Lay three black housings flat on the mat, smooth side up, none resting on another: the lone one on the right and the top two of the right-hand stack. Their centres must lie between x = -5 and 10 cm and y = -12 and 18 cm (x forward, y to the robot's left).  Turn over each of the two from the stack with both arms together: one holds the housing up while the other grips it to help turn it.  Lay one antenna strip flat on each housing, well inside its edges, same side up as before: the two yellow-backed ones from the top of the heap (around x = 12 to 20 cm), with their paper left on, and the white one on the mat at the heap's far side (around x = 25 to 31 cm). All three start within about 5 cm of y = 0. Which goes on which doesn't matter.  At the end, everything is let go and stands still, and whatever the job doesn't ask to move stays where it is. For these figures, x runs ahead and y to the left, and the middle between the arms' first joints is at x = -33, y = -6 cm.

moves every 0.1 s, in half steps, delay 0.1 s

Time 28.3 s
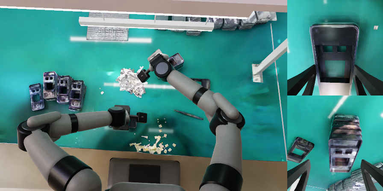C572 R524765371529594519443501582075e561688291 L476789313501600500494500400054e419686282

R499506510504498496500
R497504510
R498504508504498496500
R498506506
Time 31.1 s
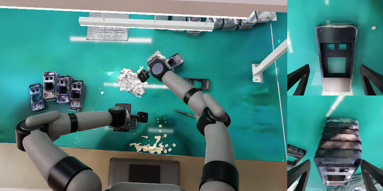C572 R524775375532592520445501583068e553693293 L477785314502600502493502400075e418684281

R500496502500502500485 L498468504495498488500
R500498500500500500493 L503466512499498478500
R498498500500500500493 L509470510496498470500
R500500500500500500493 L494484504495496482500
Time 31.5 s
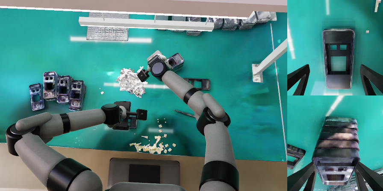C572 R524775375532593520445501584054e552693293 L479779316518598502493503400075e414680277

R502496500 L496486502495496480500
R500492500 L512480501494500468500
R502484498 L504476508496498466500
R502478496 L502476508494498466500
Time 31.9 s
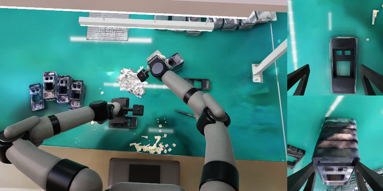C572 R523774375531593520445500583054e553692293 L481775318534594501493503400075e409678273

R510470495 L502482504493498472500
R511474489 L496486506495498478500
R511476485 L500486504495498478500
R511486489 L498492500495498486500
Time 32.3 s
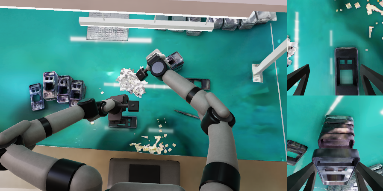C572 R522768373530593521445500583054e556690292 L484770319554584499494502400075e406678269

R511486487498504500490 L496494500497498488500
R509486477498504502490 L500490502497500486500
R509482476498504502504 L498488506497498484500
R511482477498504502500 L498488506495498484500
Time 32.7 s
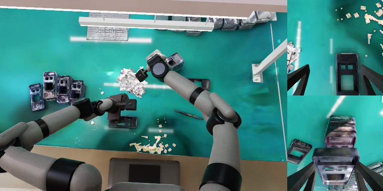C572 R522765371529594520446499584049e559688291 L485769320561580498494503400075e405678268

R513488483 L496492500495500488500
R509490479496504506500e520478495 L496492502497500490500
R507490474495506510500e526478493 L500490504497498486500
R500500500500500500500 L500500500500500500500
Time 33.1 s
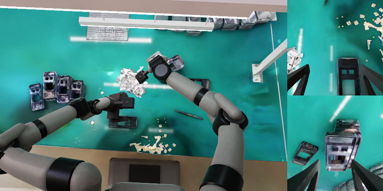C572 R522763366525595517448499585046e563686290 L486767321568573498494502400075e404679267

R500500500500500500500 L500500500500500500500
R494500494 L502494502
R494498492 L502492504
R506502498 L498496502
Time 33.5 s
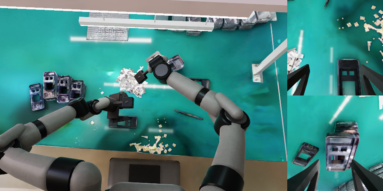C572 R521762366524596517447498585046e564685290 L486767321568573498494502400075e404680267

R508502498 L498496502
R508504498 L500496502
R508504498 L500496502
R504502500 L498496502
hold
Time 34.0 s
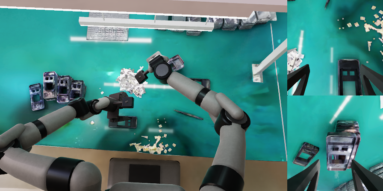C572 R521762366524596517448498585046e564685290 L486767321569573498494502400075e404680267

hold
hold
R506504504498502502530
R512506507496502504530
R517506511496504504517
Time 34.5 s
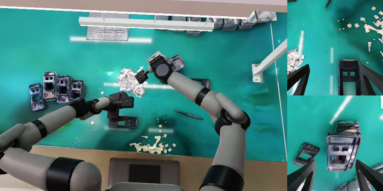C572 R522762366523596516448498586066e564685290 L486767321569572498495502400075e404680267

R515506511
R510508507496502504500
R506506506496500504500
R504504508496502504500
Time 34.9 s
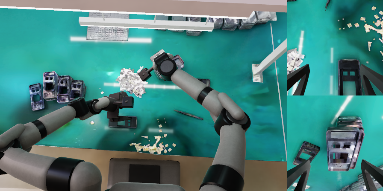C572 R525763368522597513450499587075e564685290 L486767321569572498495502400075e404680267

R502504508
R502504506
R494504502498498502500
R492504506
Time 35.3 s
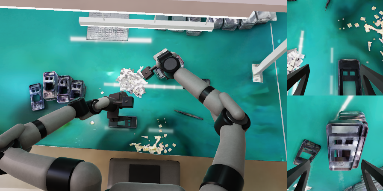C572 R528764369521597511452500588075e564686290 L486767321569572498495502400075e404680267

R494506508498500504500
R492506506
R492508504
R492508506
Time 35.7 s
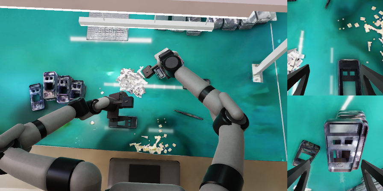C572 R529766370520597510453501588075e563686290 L486767321569572498495502400075e404680267

R494504506498498502500e488496505
R492504506e488496505
R490506505
R486502505
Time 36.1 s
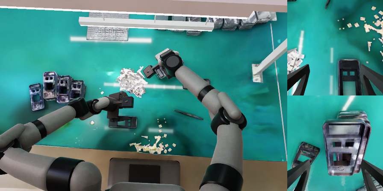C572 R529768370519598509454501589075e562687291 L486767321569572498495502400075e404680267

R488500503
R492498500
R492498502
R494498502
R492498500
R494498500
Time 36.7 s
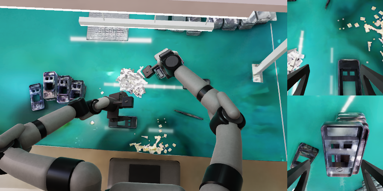C572 R529768371519598509453501588075e561687291 L486767321569572498495502400075e404680267

R496500500
R496500500
R496498502
hold
hold
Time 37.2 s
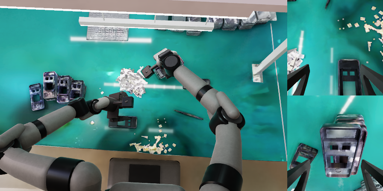C572 R527768371519598509452501588075e561687291 L486767321569572498495502400075e404680267

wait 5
R494504498
R488510497
R480516497
R478524495
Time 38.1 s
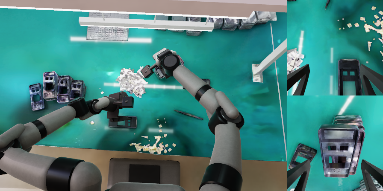C572 R526768371519598510451501587075e560688292 L486767321569572498495502400075e404680267

R484524495
R492524496
R496524498
R498520496
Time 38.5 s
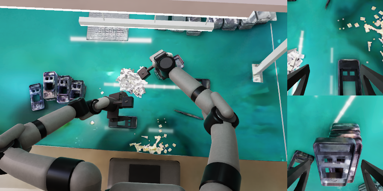C572 R524772371519598510452501587075e557690292 L486767321569572498495502400075e404680267

R498512498
R498506500
hold
R498502498500502500472
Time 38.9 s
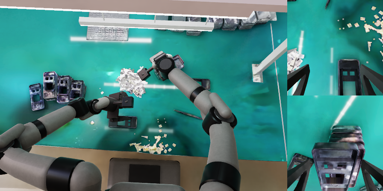C572 R524774371519598509452501588075e557691292 L486767321569572498495502400075e404680267

R500502500500502500472
R500502500500500500484
R500502500500500500493
R500502500500500500493
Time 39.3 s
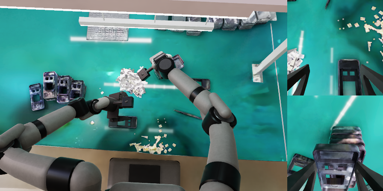C572 R524774371519598509452501588054e556691292 L486767321569572498495502400075e404680267

R500502500500500502493
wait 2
R502498498
R500494498
R502484498
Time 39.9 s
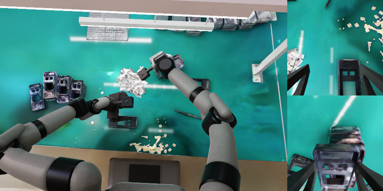C572 R523774371519598510452500588054e557691292 L486767321569572498495502400075e404680267

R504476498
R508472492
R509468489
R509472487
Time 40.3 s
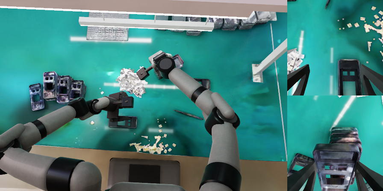C572 R522771370517598510452500588054e559689292 L486767321569572498495502400075e404680267

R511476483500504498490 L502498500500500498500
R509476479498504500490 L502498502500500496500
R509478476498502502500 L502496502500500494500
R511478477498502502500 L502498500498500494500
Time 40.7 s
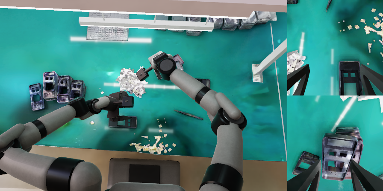C572 R521766366516598510453499588043e563687291 L487766321570571498494503400075e404680267

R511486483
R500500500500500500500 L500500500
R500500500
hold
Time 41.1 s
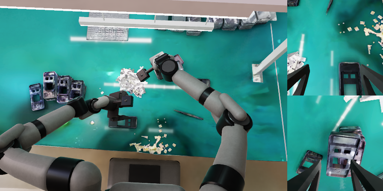C572 R522764365514599509453499588043e566685290 L487765321572570497494502400075e404680267

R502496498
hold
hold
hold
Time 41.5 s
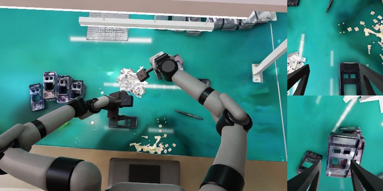C572 R522764365514599509453498588043e566685290 L487765321572570497494502400075e404680267

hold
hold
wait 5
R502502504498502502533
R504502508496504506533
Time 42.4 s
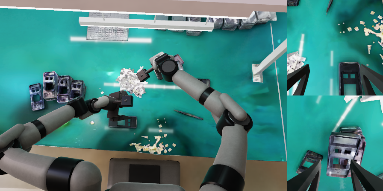C572 R522764364514599509453499588050e566685289 L487765321572570497494502400075e404680267

R507504512494506508520
R507502516495508510500
R505508512495508510500
R496508508495504510500
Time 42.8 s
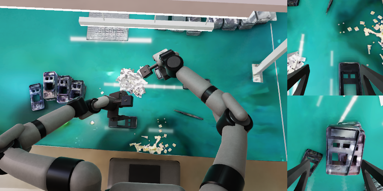C572 R525764367510599506457499590075e566686290 L487765321572570497494502400075e404680267

R492504506496502508500
R494506506496502506500
R494506506496502506500
R494506506496504506500
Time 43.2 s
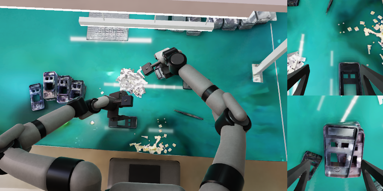C572 R526765368506600503459499591075e565687290 L487765321572570497494502400075e404680267

R494506504496504506500
R496508504496502506500
R496508504496502506500
R496508504496502506500
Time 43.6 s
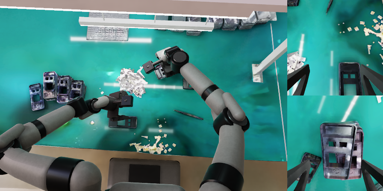C572 R527766370503600502462500592075e564688290 L487765321572570497494502400075e404680267

R492510502
R490510503
R490508503
R492508504
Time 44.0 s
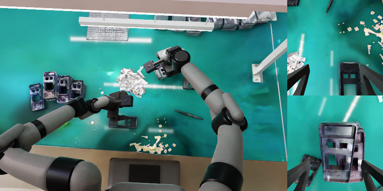C572 R527768370502600500462501593075e563689291 L487765321572570497494502400075e404680267

R494508504
R492506502
R492502502
R492500504
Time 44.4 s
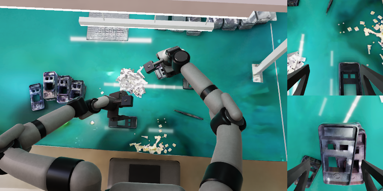C572 R527769370502600499463501593075e563689291 L487765321572570497494502400075e404680267

R492500504
R492500504
R494500500
hold
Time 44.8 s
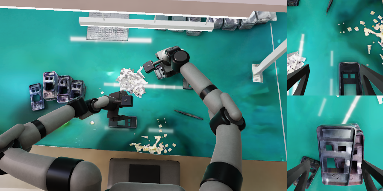C572 R526769370501600500462501593075e562690291 L487765321572570497494502400075e404680267

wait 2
R500504502
R500508500502502502500
R498510498
R502512498
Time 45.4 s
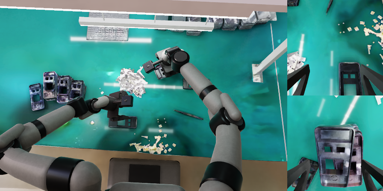C572 R525770370500600501462499593075e562690291 L487765321572570497494502400075e404680267

R504510498
R502510498502500500500
R502512500
R504514498
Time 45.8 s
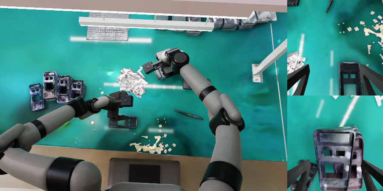C572 R525771370499600502463498593075e562691291 L487765321572570497494502400075e404680267

R502510498
R502508498502500500500
R498510498
R500512496
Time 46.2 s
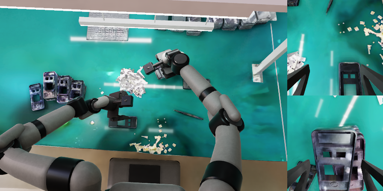C572 R525773371499600503463497593075e562692291 L487765321572570497494502400075e404680267

R504512496
R504508498
R504508498
R502506498
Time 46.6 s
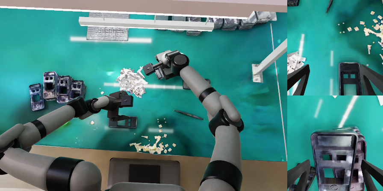C572 R526774371499600503463497593075e562693290 L487765321572570497494502400075e404680267

R500504498
R498502498500500500471
R498502498500500500471
R498502498500500500484
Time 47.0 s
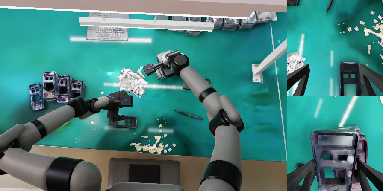C572 R526774370499600503463497593059e562693290 L487765321572570497494502400075e404680267

R500502498500500500493
R500502498500500500493
R500502498500500500493
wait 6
R500498500
R502496500
R500490500
R502482500
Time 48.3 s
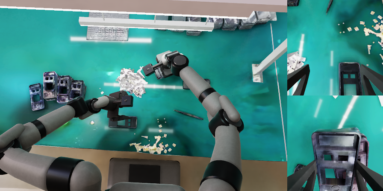C572 R525775370499600503462496593054e562693290 L487765321572570497494502400075e404680267

R506474502
R510470501
R510464499
R508464496
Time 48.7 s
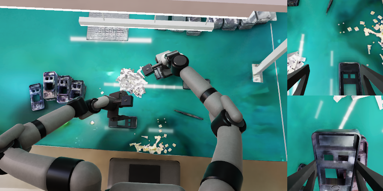C572 R524772369498600503462497593054e564692290 L487765321572570497494502400075e404680267

R508470492
R509472489498502500490
R509472485498504504490
R509472483498504504504
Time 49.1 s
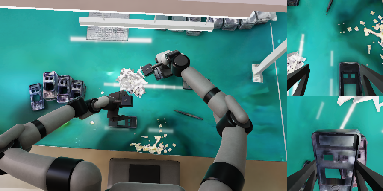C572 R523766366496600502463497593054e568689288 L487765321572570497494502400075e404680267

R509474483500504504500
R507476482498504508490 L500498500
R505476480499504512490 L502498502500500496500
R509478481499506512490 L502496502500500494500
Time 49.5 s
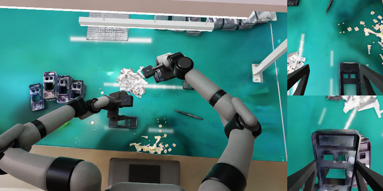C572 R523763361491600500464497593054e573687286 L487765321572569497494502400075e404680267

R509478483499508512504 L500498502500500494500
R507478486501506510500 L502500500
R505478486501506512490 L502498502500500492500
R503478486499508516490 L504494504499500488500
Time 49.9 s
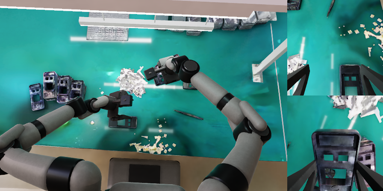C572 R522759355482598499467495594054e580686282 L488764322576565497494503400075e404681267

R503478486499508516490 L502494504497500486500
R505478486499508516504 L504494504497500486500
R503480488499506512500 L504496504499500488500
R503480490499508514490 L508494502499500486500
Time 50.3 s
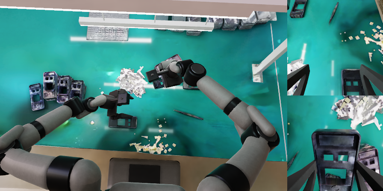C572 R521757351472596498470494595054e584686279 L488763323581559497494503400075e404683266

R497478488499508520490 L512490503497500480500
R497476488497508522490 L512490505497500478500
R502482492499506514504 L510494503497500484500
R494480494499506516500 L512492501497500482500
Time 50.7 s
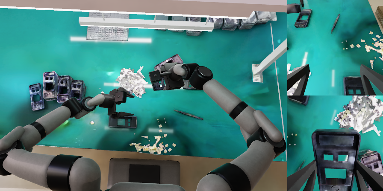C572 R520754347460592496476493597054e588686275 L489761324587548497495502400075e404687266

R485474491499508524490 L514486505499500476500
R490476493499508524490 L512490505499500476500
R493478490497508524490 L514492503497502476500
R489476489497508524504 L514488505497502474500
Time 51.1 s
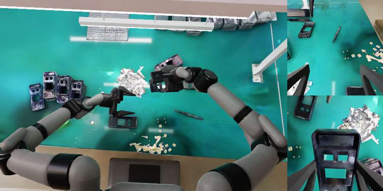C572 R516751344447585496482493598054e591688271 L491758326594534496495502400075e405692266

R489476491499508524500 L514488507499500476500
R489476491499508524490 L514490505499500476500
R489476491497508524490 L514488505497500474500
R489476491497506524504 L514488505497500476500
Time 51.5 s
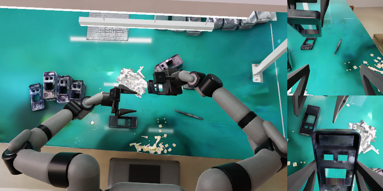C572 R512748340431572497489494599054e595690267 L493755328599515496496502400075e407700267

R491476490499506522500 L514488503499502476500
R492478492499508522490 L514488505499502476500
R492478494499508520490 L514490505497500478500
R496482496501506516490 L512492501497500484500
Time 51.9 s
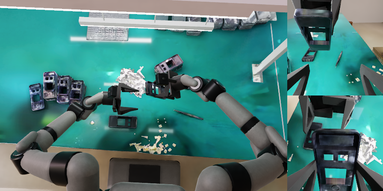C572 R510745337422562498494496600054e596692264 L495753329600501495495501400075e409706267

R498482498501504514504 L508492502499500486500
R498480500501504514500 L506492506499500486500
R496480500501506514490 L508492506499500486500
R496480498501506514490 L510492501499500486500
